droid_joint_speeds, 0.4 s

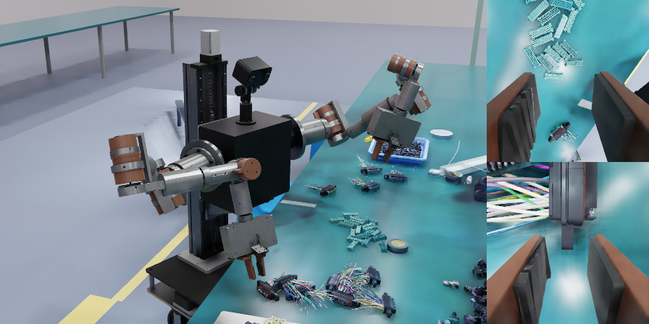R joints 33 37 -16 -119 93 87 89, 502 -393 41, 34 -6 -94, -21 -98 -1, 23. L joints -41 74 10 -62 -143 100 -33, 533 140 247, -21 -26 -94, -51 -79 33, 31. Torso joints 194. Base. Camera 1448 -1393 861, -66 67 -34, 71 71 0

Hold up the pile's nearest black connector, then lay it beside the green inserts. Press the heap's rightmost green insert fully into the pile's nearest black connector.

[-0.10, 0.07, -0.05, 0.03, -0.09, -0.04, 0.12, 0.68, 0.00, 0.00, 0.00, 0.00, 0.00, 0.00, 0.00, 0.57, 0.000, 0.000, 0.000, 0.003]
